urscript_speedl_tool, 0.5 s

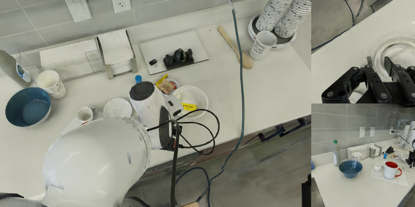R 51 818 244, 26 96 -7, -94 26 22, 26. Camera 846, 0 91 42, 100 0 0

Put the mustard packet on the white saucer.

speedl(in_tool([-0.034, -0.016, -0.128, -0.13, 0.13, 0.99]), a=5)
rq_move(175)
